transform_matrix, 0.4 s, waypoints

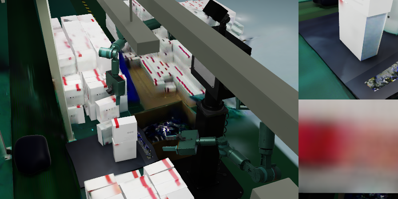R 503 -177 292, 6 1 -100, 23 -97 1, 55. L 318 174 194, 81 -53 -26, -55 -84 0, 80. Camera 873 1409 1403, -28 -77 -56, -94 35 0
right matrix: 0.972 0.227 0.062 0.503 0.227 -0.974 0.006 -0.177 0.062 0.008 -0.998 0.292; gripper: 0.055
left matrix: 0.212 -0.549 0.809 0.318 -0.145 -0.836 -0.530 0.174 0.966 -0.005 -0.257 0.194; gripper: 0.080

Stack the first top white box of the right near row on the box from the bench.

right matrix: 0.972 0.225 0.064 0.503 0.225 -0.974 0.007 -0.175 0.064 0.007 -0.998 0.286; gripper: 0.038
left matrix: 0.214 -0.550 0.807 0.318 -0.145 -0.835 -0.531 0.174 0.966 -0.003 -0.258 0.194
